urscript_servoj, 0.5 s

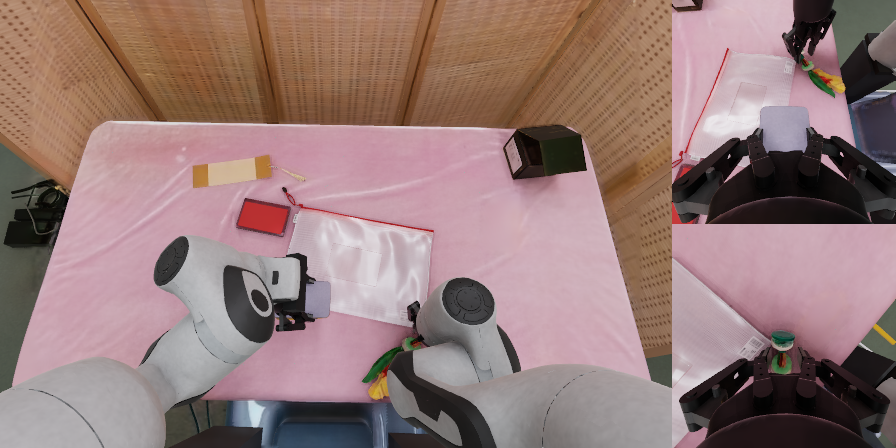R joints -16 0 23 -169 -8 164 26, 301 -212 35, -8 -5 -100, -83 -55 9, 42. L joints -12 -6 -12 -156 -65 149 76, 361 36 123, 1 -50 -87, -100 -3 0, 57. Camera 233 -13 862, 37 0 -93, 3 -100 1
servoj([-0.2799, -0.0076, 0.4015, -2.9481, -0.1391, 2.8586, 0.4504]) # right
rq_move(129) # right
servoj([-0.2118, -0.0966, -0.2081, -2.7293, -1.1266, 2.5928, 1.3330]) # left
rq_move(83) # left

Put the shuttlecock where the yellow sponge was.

servoj([-0.2887, 0.0172, 0.3926, -2.9402, -0.1913, 2.8697, 0.4851]) # right
rq_move(234) # right
rq_move(140) # left
